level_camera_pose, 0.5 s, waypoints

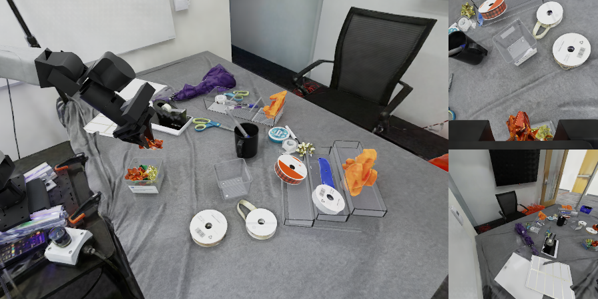R -233 427 515, 57 82 4, -31 26 -92, 21. Camera 623, -4 67 74, 100 6 0
R442607379557582504469526408021

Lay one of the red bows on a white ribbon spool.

R444604373563577497458531414016
